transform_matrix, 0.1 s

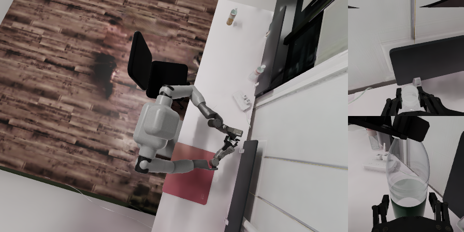R 585 111 163, 46 87 -18, 89 -46 0, 72. L 589 117 278, 90 -13 -42, -15 -99 0, 29. Camera 138 -68 1486, -5 16 -99, 96 29 0
right matrix: 0.081 0.886 0.457 0.585 0.157 -0.464 0.872 0.111 0.984 0.001 -0.177 0.163; gripper: 0.072
left matrix: 0.418 -0.145 0.897 0.589 -0.058 -0.989 -0.133 0.117 0.906 0.004 -0.422 0.278; gripper: 0.029

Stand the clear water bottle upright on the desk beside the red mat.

right matrix: 0.080 0.887 0.455 0.585 0.158 -0.462 0.873 0.114 0.984 0.002 -0.177 0.164; gripper: 0.033
left matrix: 0.419 -0.146 0.896 0.589 -0.058 -0.989 -0.134 0.117 0.906 0.004 -0.423 0.279; gripper: 0.000
